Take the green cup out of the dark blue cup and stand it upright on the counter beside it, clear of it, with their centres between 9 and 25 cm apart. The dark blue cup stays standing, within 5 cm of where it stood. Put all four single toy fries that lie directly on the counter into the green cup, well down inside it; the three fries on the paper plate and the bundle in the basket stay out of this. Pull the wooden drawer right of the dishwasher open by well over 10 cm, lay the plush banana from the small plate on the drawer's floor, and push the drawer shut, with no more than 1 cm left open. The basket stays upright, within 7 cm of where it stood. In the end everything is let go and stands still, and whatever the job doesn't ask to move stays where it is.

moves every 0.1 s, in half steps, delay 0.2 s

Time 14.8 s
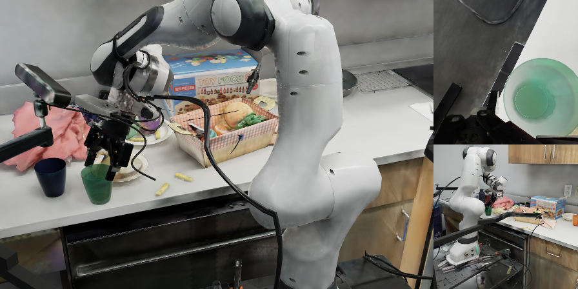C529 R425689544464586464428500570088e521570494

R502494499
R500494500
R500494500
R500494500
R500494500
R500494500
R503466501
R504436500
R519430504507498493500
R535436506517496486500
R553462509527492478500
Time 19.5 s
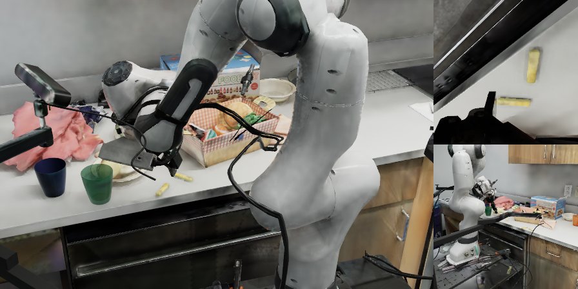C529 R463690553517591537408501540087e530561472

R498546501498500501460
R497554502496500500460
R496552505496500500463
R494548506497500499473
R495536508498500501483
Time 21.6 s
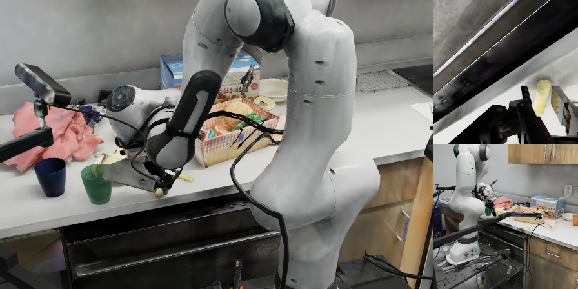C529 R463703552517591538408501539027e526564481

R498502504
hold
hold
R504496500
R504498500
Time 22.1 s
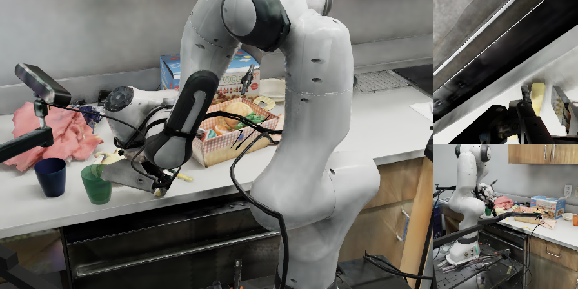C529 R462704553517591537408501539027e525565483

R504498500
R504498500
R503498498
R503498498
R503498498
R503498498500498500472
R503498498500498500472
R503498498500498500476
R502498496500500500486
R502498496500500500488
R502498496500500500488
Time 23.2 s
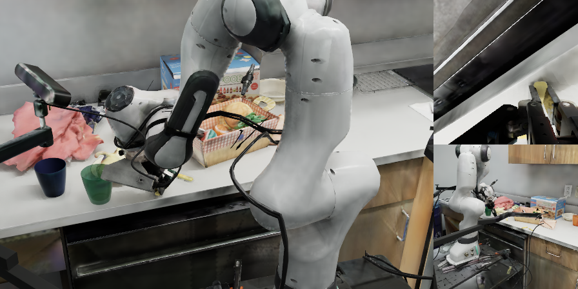C529 R463704553517591537408501539012e525565483

R502498496500500500488
hold
hold
hold
hold
R497468499
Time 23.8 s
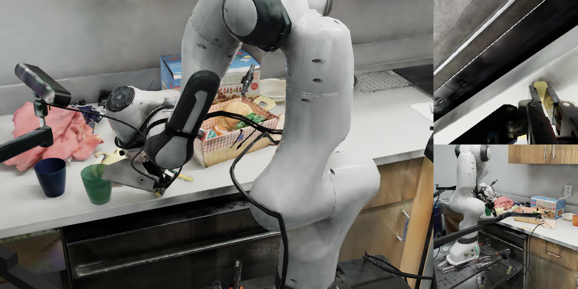C529 R463704553517591537408501539012e526564482

R497438499
R489412498496498500490
R486398492494496499490
R475404487479492501490
R463414483466486503490
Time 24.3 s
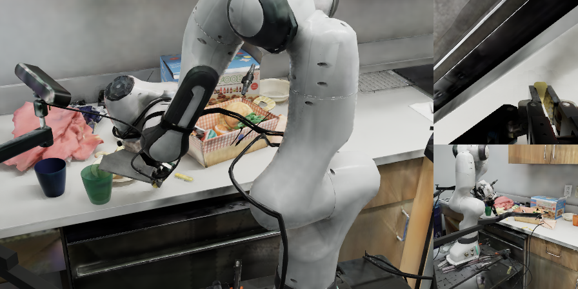C529 R461695553515592537408499539012e528563477

R446426482456482505490
R432436482452478507490
R421448479449476509490
R412458478446476508490
R402470477444476509490
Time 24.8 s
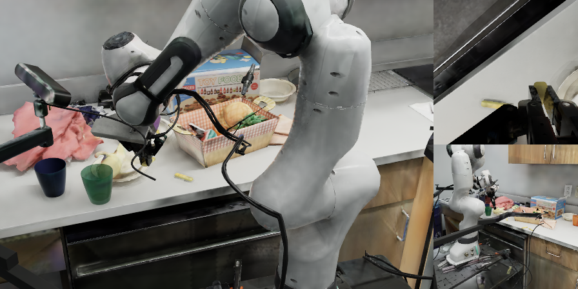C529 R452678550506599515404502529012e531561472

R396482478444476509490
R415496485455482507490
R419506488458482505490
R425510486461484506490
R427508485461486506490
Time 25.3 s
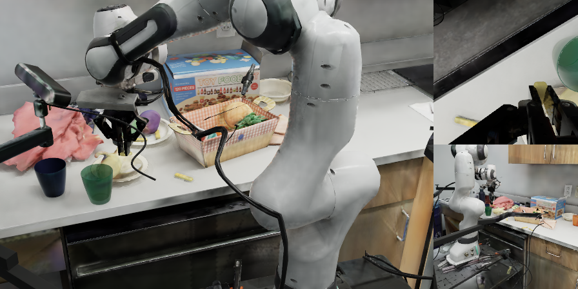C529 R440673547501600491401502517012e527564479

R434506485467488504490
R439504487470488505490
R445504485474490504490
R451504486476492503490
R455504486478492502490
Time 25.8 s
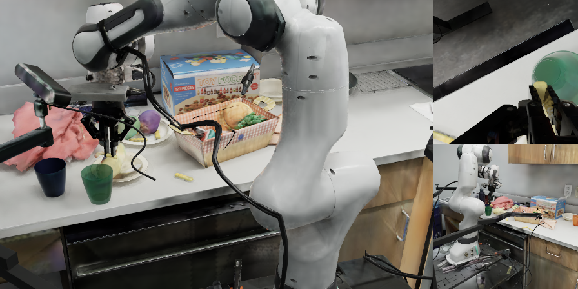C529 R433674546499598479401502511012e522567487

R458504486478492502490
R458504486479492504490
R459506488479492504490
R466506488482494502490
R473506491485496502490
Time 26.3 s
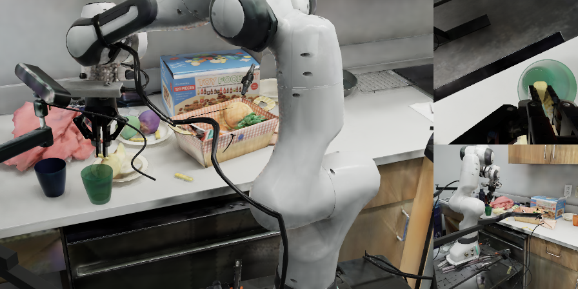C529 R429674545499596472400501508012e520569491

R477504491487496501490
R479502490487496501490
R482502490488496500490
R482502490488498500490
R484504494491498501490
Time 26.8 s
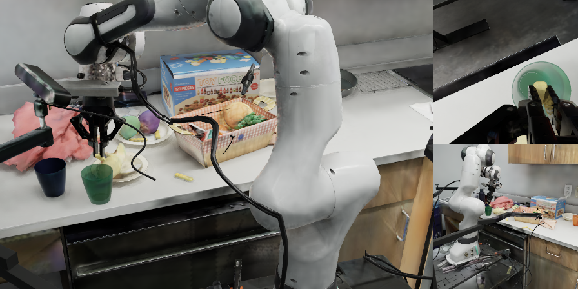C529 R428674544498595469400501507012e519571493

R488506496
R493504500
hold
hold
R504496500
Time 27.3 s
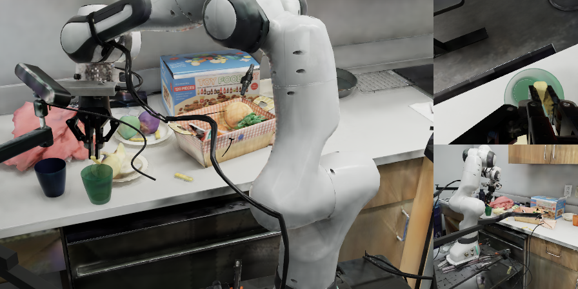C529 R425675543498594465400501506012e517572496

R504498500
R504498500
R504498500
R503498498
R503498498
R503498498
R503498498
R503522498
R503548498
R503548498
R498558501
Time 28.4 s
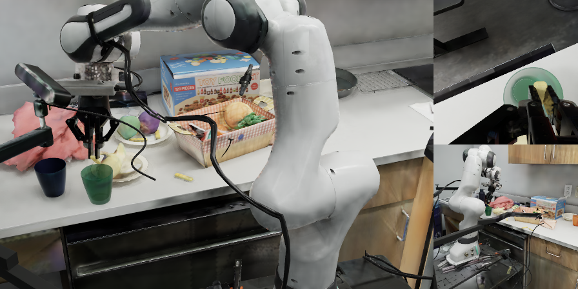C529 R426675543499594465400501506012e517573496

R495562503
R493560504
R492558505
R492552505
R493546507
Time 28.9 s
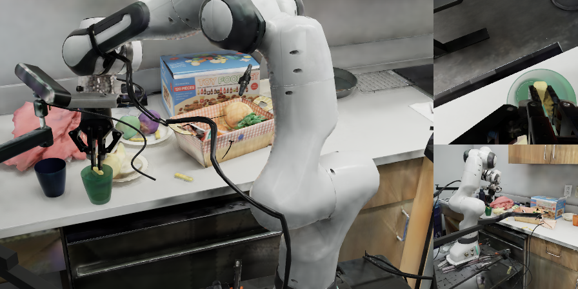C529 R426683543499593464400501506012e516574497

R494536506
R494534506
R494534506
R494532506
R495534508
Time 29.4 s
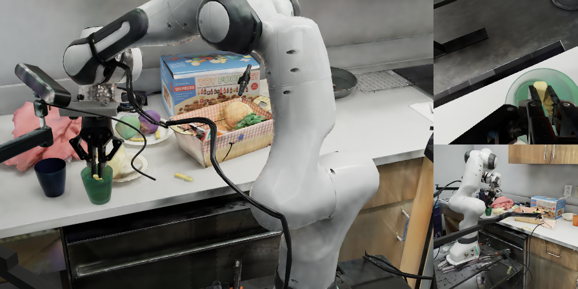C529 R426688542498593464400501507012e515575499

R495532508
R495528508
R497524507
R497520507
R497520507
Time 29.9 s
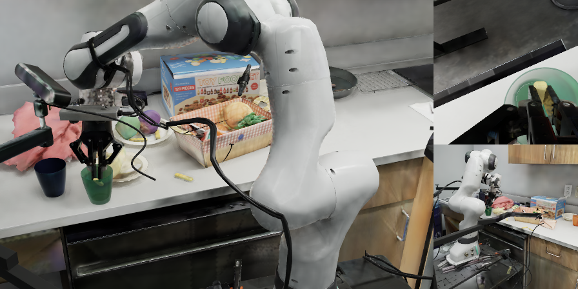C529 R426690542498593464400501507012e514576500

R497518507
R497518507
R497516507
R499512506
R499506503
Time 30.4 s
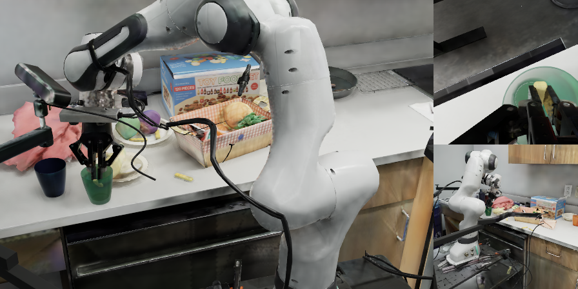C529 R425692543498594465400500507011e514576500

hold
hold
hold
hold
R499498498500500500514
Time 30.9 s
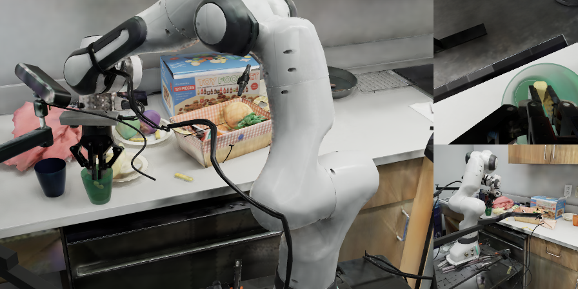C529 R425693543498594466400501506011e513577500

R499498498500500500509
R500498500500500500509
hold
hold
hold
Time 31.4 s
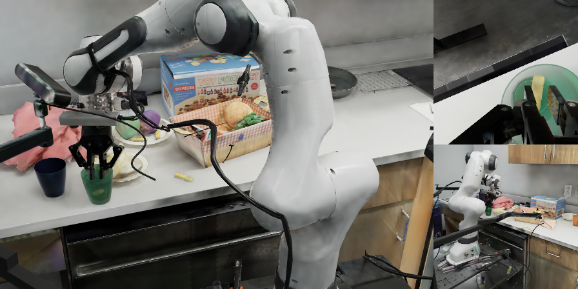C529 R425693543499594466400501506020e513576500

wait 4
R500468500
R500438500
R511418502502498503500
R525410503504496507500
R545430504510488515500
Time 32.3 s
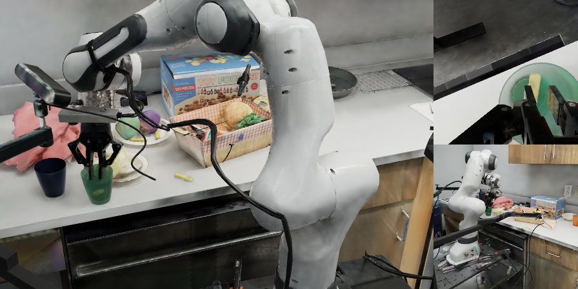C529 R424688544498594467400499505020e515575498

R562454503515480524500
R575478499517474530500
R583490500520472535500
R587494499523472535500
R587494499524472537500
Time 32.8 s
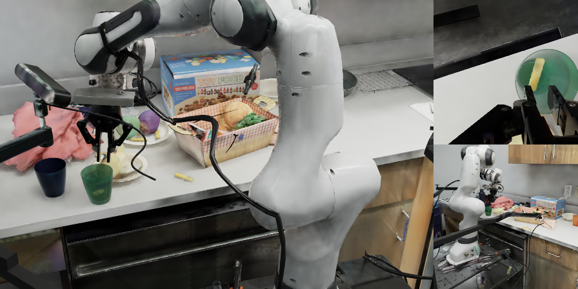C529 R433679549487597477402484491020e523567488

R587496499525472536500
R587496502527472535500
R587500506527472535500
R584500508527472535500
R584504513532472527500
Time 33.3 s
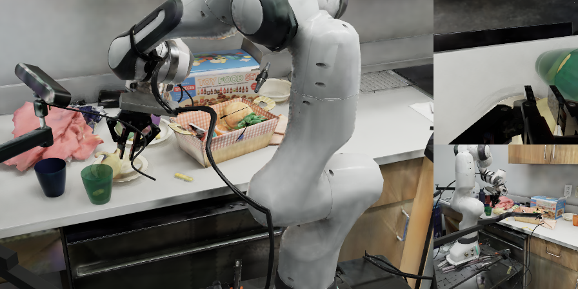C529 R445679552470595487410468472020e531562478

R582508517537472517500
R578512519541472509500
R575514517544472505500
R574518519545474504500
R574520519544474503500
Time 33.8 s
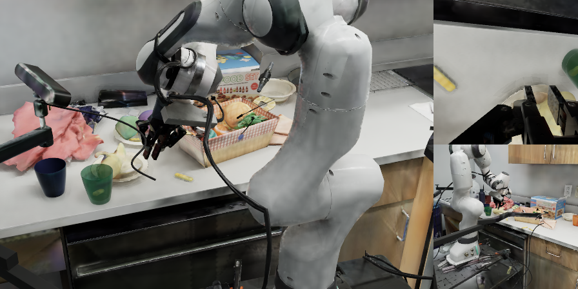C529 R459682557462592502421468448020e535561470

R572522520544474503500
R569524520543472501500
R551516513532480501500
R545514511529482501500
R538512511527484502500
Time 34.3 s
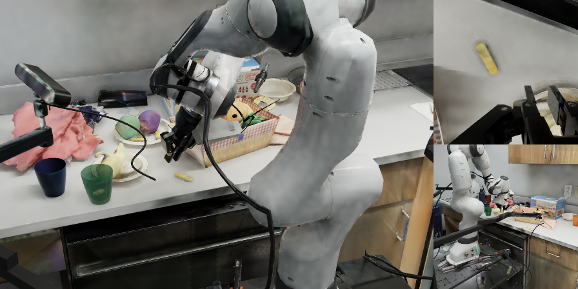C529 R472687562459589520431484430020e537560468

R536514512527484502500
R530514509522488500500
R525514510518488498500
R521514510515490498500
R520516509513492499500
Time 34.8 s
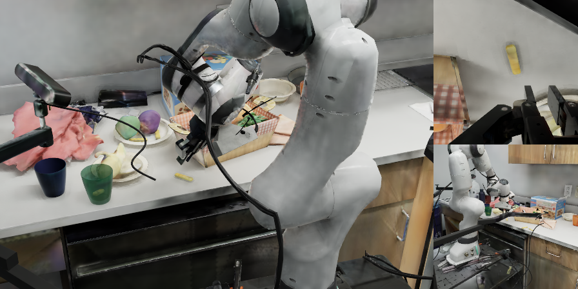C529 R478688564456585529438494422020e538560469

R518516510513492499500
R517516513513494499500
R517514515513494499500
R511512514511496498500
R505508516507498500500
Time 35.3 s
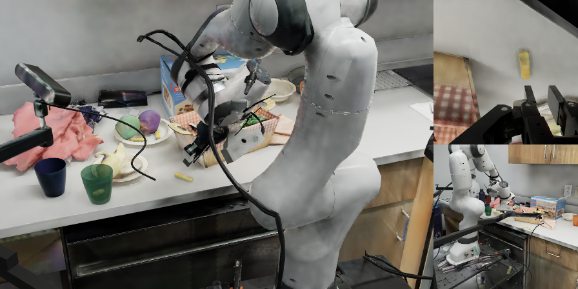C529 R482690565455583533442501419020e538560470

R500506514
R497504514
R496504512
R496504512
R496504509
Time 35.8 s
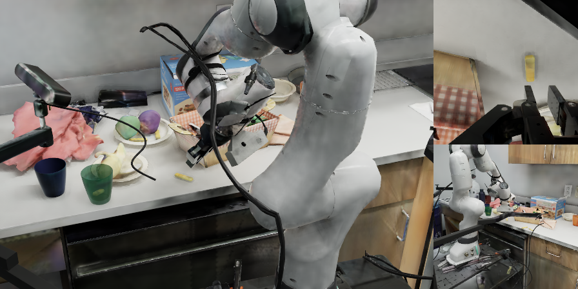C529 R483690566454582534443502418020e537560471

R500504507
R500504504
hold
hold
hold
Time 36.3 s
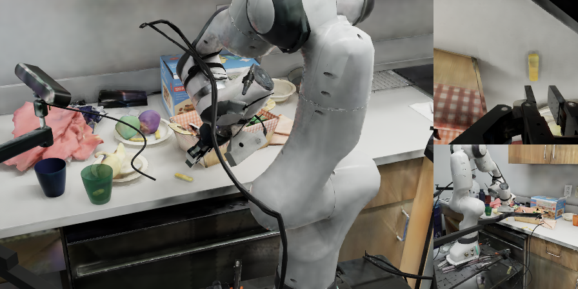C529 R482691567454582535442503418020e537561472

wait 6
R496518500500498500505
R492534503500498500505
R492536505
R489542509
R489542512
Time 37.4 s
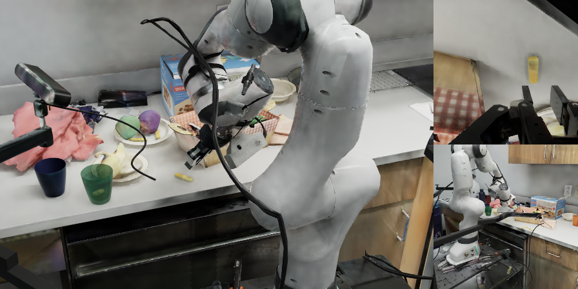C529 R482693567454581535443503418025e536561474

R489540512
R490536511
R490530511
R493526512
R493522512
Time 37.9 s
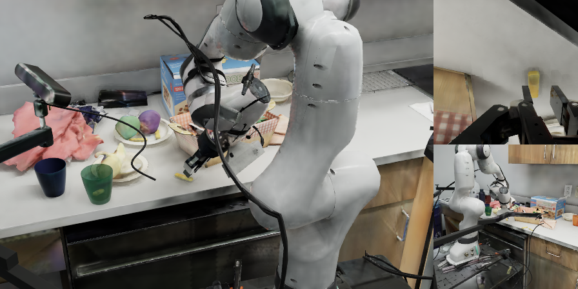C529 R481699567454582535443503418025e533563480

R495520510
R495518510
R495516508
R495512508
R497508507
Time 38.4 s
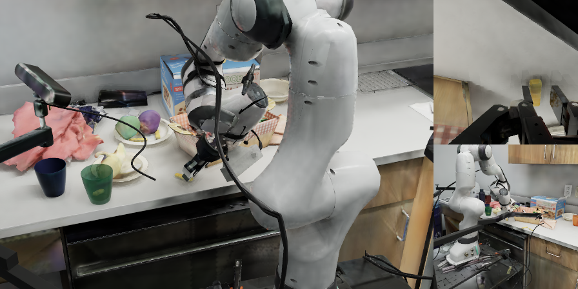C529 R480703568455582535443503418025e531564483

R497506507
R497504507
R496504505
R498504504
R498502504
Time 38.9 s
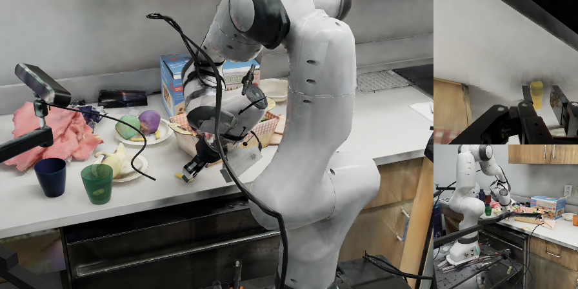C529 R480703568455582535443503418025e530564484

hold
hold
hold
hold
hold
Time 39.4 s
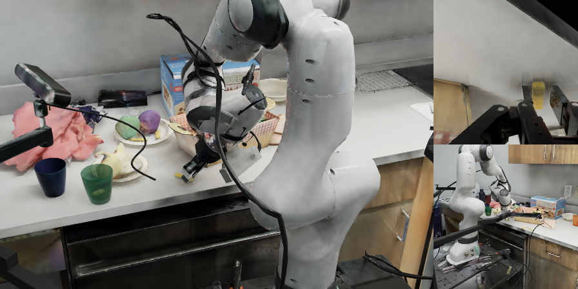C529 R480703569454582535443503418025e530564485

hold
R502500499500498500474
R502500499500498500474
R502500499500498500478
R502500499500498500488
R501500497499498498489
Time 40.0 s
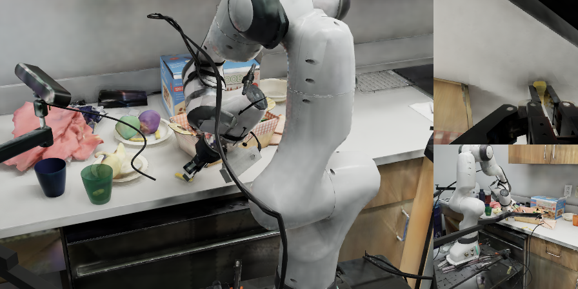C529 R480703569454582535443503418011e530564485

R501500497499498498489
R501500497
R500500496
R500500496
R501500494
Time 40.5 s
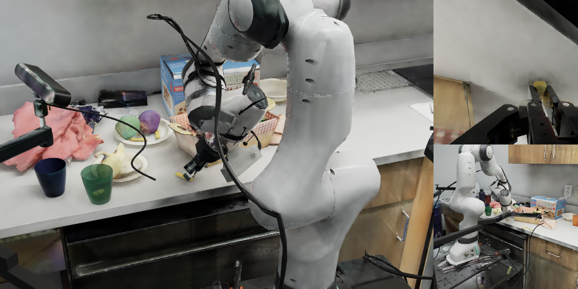C529 R480703569454582534445504417011e530564485

R506472491
R512444485
R508416479
R501396471500504500490
R480396461489510498490
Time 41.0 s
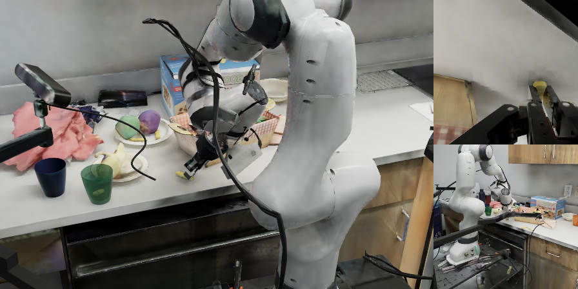C529 R480700569454583532445502417011e532563481

R463406453475516494490
R443426448467522493490
R428438446460524493490e514492436
R438454454462522493490
R434456456461524491490
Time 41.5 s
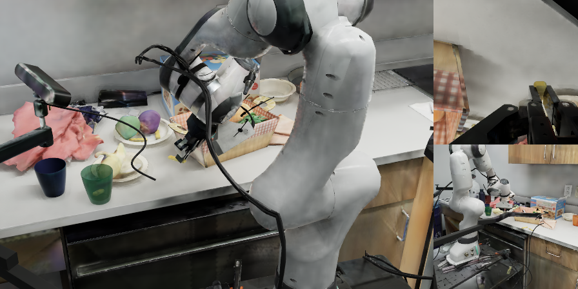C529 R471686563458588523440492421011e537560469

R427454464461524491490
R439458479471520495490
R435458484471518495490
R430460483467518497490
R436466489473516498490
